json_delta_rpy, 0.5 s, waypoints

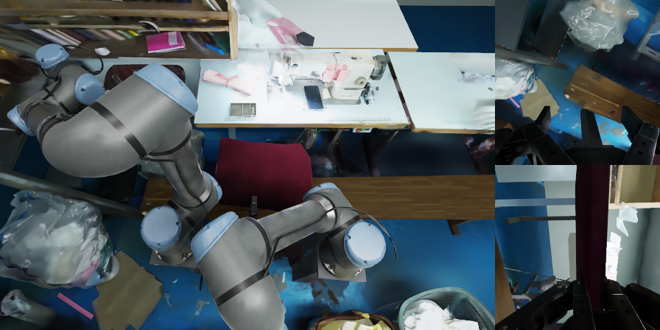R 212 24 -28, 100 -1 1, -1 0 100, 17. L 378 605 211, 0 0 -100, 50 -86 0, 88. Camera -165 38 1011, 46 2 -89, 8 -100 1

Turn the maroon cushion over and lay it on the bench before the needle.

{"right": {"position": {"x": 19.4, "y": -7.8, "z": 42.5}, "rotation": {"roll": -1.4, "pitch": 32.4, "yaw": 1.2}, "grip": 0.01}, "left": {"position": {"x": 0.0, "y": 0.1, "z": 0.0}}}
